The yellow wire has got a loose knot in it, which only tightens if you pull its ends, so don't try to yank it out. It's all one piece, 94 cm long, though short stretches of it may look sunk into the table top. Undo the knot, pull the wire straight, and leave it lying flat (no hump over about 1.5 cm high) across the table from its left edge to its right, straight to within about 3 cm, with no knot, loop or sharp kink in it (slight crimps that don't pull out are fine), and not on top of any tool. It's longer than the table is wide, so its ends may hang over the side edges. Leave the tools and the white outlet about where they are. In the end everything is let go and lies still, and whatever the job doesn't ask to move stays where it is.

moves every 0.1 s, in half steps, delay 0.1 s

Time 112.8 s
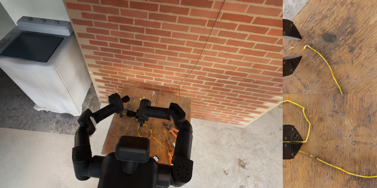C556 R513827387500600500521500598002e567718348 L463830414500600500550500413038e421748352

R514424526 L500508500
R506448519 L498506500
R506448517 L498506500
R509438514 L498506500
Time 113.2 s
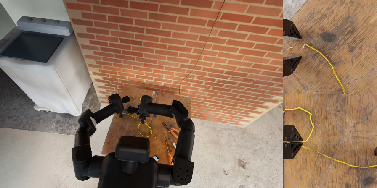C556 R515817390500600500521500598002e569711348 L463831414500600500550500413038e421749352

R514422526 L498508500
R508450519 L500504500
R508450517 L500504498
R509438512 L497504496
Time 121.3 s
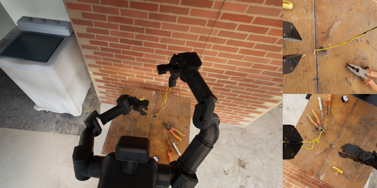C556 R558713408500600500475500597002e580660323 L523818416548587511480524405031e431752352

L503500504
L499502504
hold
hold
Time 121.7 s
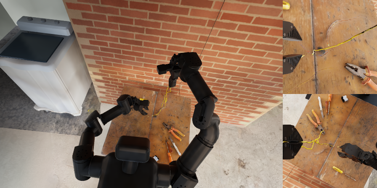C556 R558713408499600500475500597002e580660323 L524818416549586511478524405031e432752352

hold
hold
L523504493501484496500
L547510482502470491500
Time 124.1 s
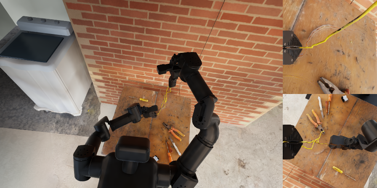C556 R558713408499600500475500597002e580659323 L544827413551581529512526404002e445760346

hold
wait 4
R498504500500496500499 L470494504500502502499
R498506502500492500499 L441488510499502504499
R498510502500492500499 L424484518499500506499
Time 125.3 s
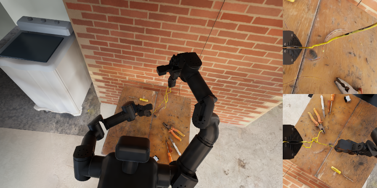C556 R558714409500600500469500595002e580660324 L530824415548583528509526404002e434758347

R500516500e493494497 L457492511
R504518499500494498499 L459492511501502504499
R500524502502492500499 L443494510499504506499
R500534502500490500499 L424494518502502508499
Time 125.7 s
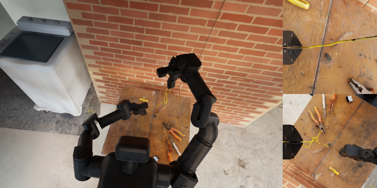C556 R557719410499600501463499593002e580661325 L516824418544586527506527404002e425756348

R502524500498494500499 L457494511
R502530500498494500499 L459496509501502504499
R500540502500492500499 L445496509499504506499
R500550500498490498499 L422496518500502508499
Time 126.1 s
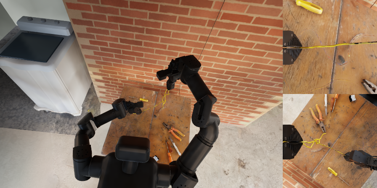C556 R557723410499600501459498591002e581662325 L507823419541587526504527404002e419754348

R502534498498494498499 L455496511
R502538500498494500499 L457496509501502506499
R502550502498490500499 L445498509502504508499
R502564500498488500499 L424498518502502510499
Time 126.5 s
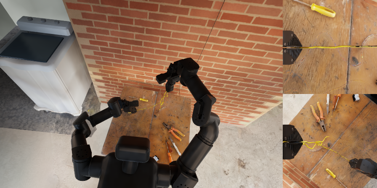C556 R557730411499600501453499588002e582664326 L496823421538589526501527404002e413751348

R500542498498494500499 L455498509
R502548498498494500499 L457500509501502504499
R500564502500490500499 L445500509499504506499
R502580498498488498499 L424502518500502510499
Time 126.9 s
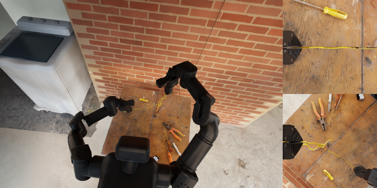C556 R556740412499600502448498585002e584667328 L485823423534590525498528404002e407749347

R502578498496492499499 L434502516500502510499
R500578498 L441506512500502508499
R502582498 L441506512502502508499
R501552496 L461502508
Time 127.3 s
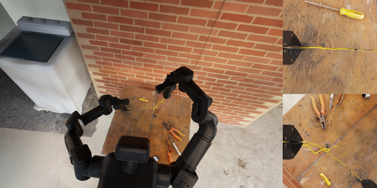C556 R556755412499600501444499583002e584672331 L473824426529592525495528404002e403746346

R501552496 L469502507499500506499
R500562500 L467504507499502506499
R501582494 L455508511500502508499
R501554494e510526510 L467506507
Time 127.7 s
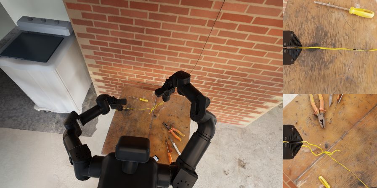C556 R556766412499600501444499583002e585676333 L465825427525594525492527404002e401745346

R501552496e510528510 L475504507501502504499
R496562499 L471506506501502504499
R499580496 L461510508499502506499
R501552494 L475506505
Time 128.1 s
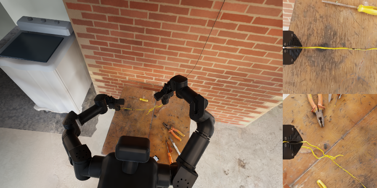C556 R556779413499600501444499583002e585681336 L458827428521595524490527404002e400744345

R501552496 L479506506501500504499
R500562500 L477510505501502506499
R501582496 L469514507499502506499
R503554493 L480508504
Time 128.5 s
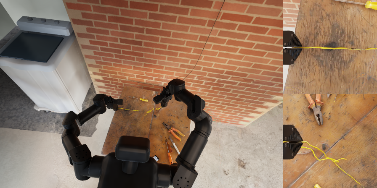C556 R555789413499600501444499583002e585686338 L455828429519595524488527404002e399743345

R503552495e506534509 L481502506501500504499
R500562500e504542511 L478500504501502506499
R497582495 L475500505500502508499
R499552496 L482500504
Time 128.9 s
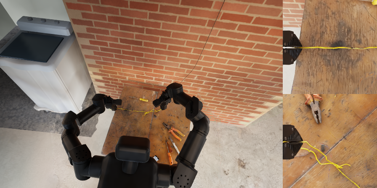C556 R556802413499600500444499583002e584694341 L450829430515596524485526405002e399743345

R499550496 L487498505
R498562500 L484498503
R497576495 L478500504
R499552494 L485500505
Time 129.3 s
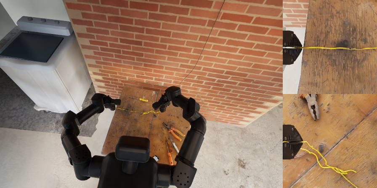C556 R556811413499600500444499583002e583700343 L448829430514596524485526405002e399742345

R501542496 L491498504
R500538500 L493498504
R499540496 L490498502
R499534496 L490498502
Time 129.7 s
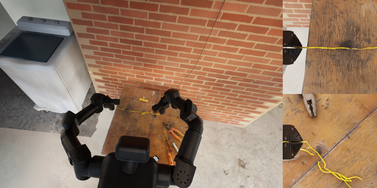C556 R556819413500600500444500583002e581706345 L446830431514596524485526405002e398742345

R499526496 L493498504
R497522496 L496498503
R498518498e504520499 L496498503
R498518498e504520499 L496498503
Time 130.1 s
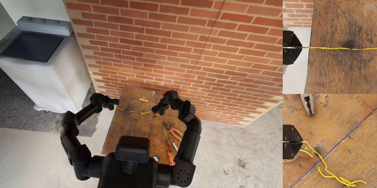C556 R556824413500600500444500583002e580710345 L444830431514596524485526405002e398742345

R498518498 L496498503
R502518498 L496498503
R500512498 L496498501
R497506496 L496498501
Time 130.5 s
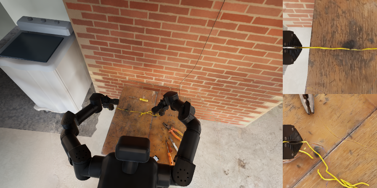C556 R556827413500600500444500583002e580712345 L444830431514596524485526405002e398742345

L498498502
hold
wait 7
R500508500
R500514500
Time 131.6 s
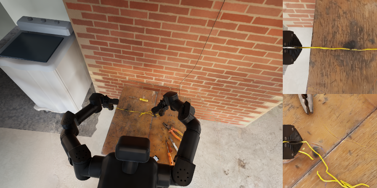C556 R555827412500600500444500583002e579713345 L444830431514596524485526405002e398742345

R500512500500500500520
R498506498500498500520
R498506498500498500517
R500500500500500500507
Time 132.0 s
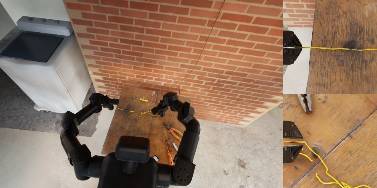C556 R556829412500600500444500583017e579714345 L444830431514596524485526405002e398742345

hold
hold
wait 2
R492466500
R482434502
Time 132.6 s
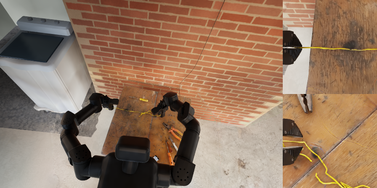C556 R555829412500600499444500583021e579713345 L444830431514596524485526405002e398742345

R473440516502514500500
R468468523502526502500
R457494521500530500500
R455500528500532500500
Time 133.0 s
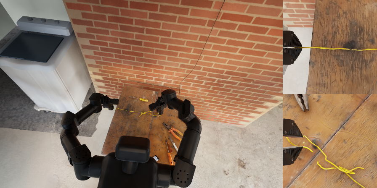C556 R549820416500600500458500591021e578708346 L444830431514596524485526405002e398742345

R466502515500518500500e483520506
R474502514500514500500e487522505
R473504516498520502500
R469504517500520502500
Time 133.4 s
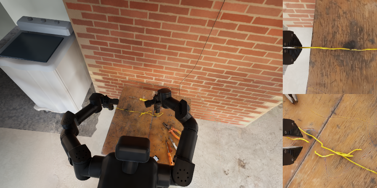C556 R544820419500600500470500595021e574711347 L444830431514596524485526405002e398742345

R479502508500510500500
R485502507500508500500
R486500509500510500500
R484502510500510500500
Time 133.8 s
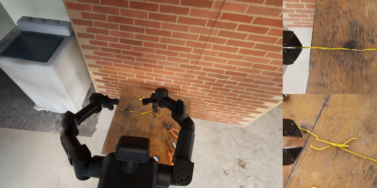C556 R541820421500600500478500598021e569713348 L444830431514596524485526405002e398742345

R484502510500510500500e490520502
R485502507500510502500e492520500
R481502506499510504500
R489502506500508500500
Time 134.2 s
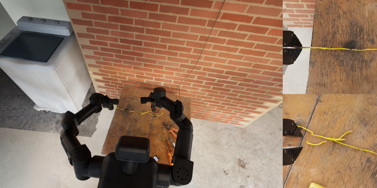C556 R538820423500600500485499599021e567716349 L444830431514596524485526405002e398742345

R491502504
R496502499
hold
hold
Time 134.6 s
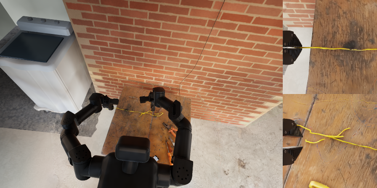C556 R537821424500600501488499599021e564717349 L444830431514596524485526405002e398742345

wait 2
R478510503
R460522502500502500500
R455526499
R471528498
R487528499
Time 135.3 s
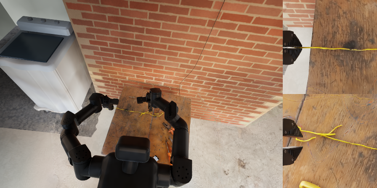C556 R530825424500600501489499599021e559721349 L444830431514596524485526405002e398742345

R493528495e493534495
R493524495e495532495
R491514494
R498508492
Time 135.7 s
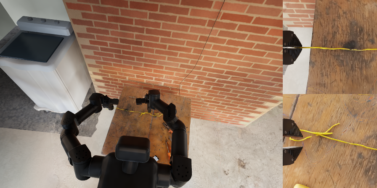C556 R529829424500600501488499599021e557725349 L444830431514596524485526405002e398742345

R502508489
R502508489
R501506496
R500504500
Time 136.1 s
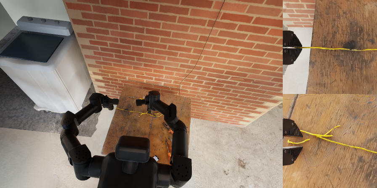C556 R529830422500600500489500599021e559726348 L444830431514596524485526405002e398742345

R500506500
R499510496e503518495
R499508496500500500479e505516497
R495506495498502502479
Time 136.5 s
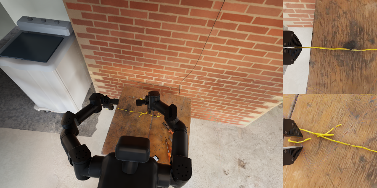C556 R530831423500600501488499599018e559727348 L444830431514596524485526405002e398742345

R498500498498500500486
hold
hold
R498502498
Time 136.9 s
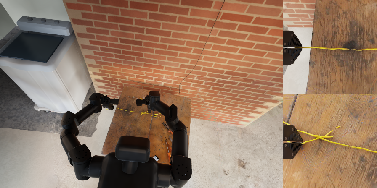C556 R530831422500600500489500599002e559728348 L444830431514596524485526405002e398742345

hold
hold
hold
hold
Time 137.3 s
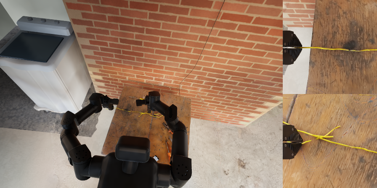C556 R529831422500600500489500599002e558728348 L444830431514596524485526405002e398742345

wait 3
R513496503501506487500
R526490507503512477500
R530490508502510481500
R538492506500506492500
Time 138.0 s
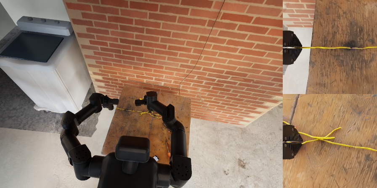C556 R532831422510600500494500600002e556727348 L444830431514596524485526405002e398742345

R546494507501506496500
R548496506502506498500
R544498505502506498500e530508496
R546498505500508500500e530510496
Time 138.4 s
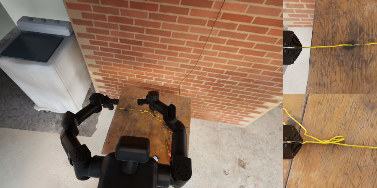C556 R540830423512599501497500600002e558727348 L444830431514596524485526405002e398742345

R545502499498508502500
R551500500500508500500
R558498502500508500500
R552496504
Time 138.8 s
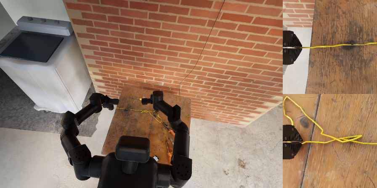C556 R549830423512599500502500600002e563728347 L444830431514596524485526405002e398742345

R546496503500504500500
R527496503
R521498502
R523498501502502500500
